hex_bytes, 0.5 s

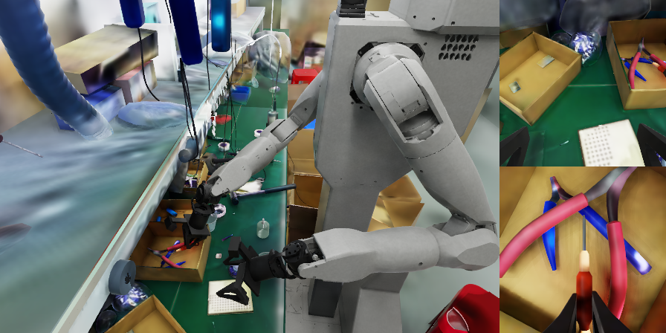R -209 793 688, -38 90 -19, -42 1 91, 13. L -65 666 470, -86 50 12, 14 0 99, 89. Camera 840, 0 56 83, 100 0 0

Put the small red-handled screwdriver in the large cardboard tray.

7F87FD88D7EC7F07FFFFF800800800800800800007
